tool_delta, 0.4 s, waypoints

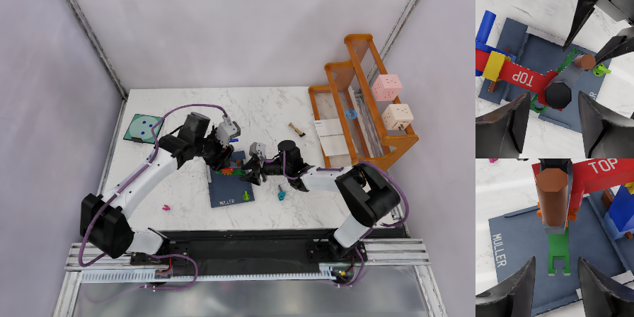R 12 855 433, -96 26 12, 13 2 99, 41. L -53 769 445, 64 69 33, 50 -6 -86, 47. Camera 953, -1 87 50, 100 1 0

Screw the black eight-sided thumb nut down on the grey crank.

R502507505500501499501 L492496476501498500506
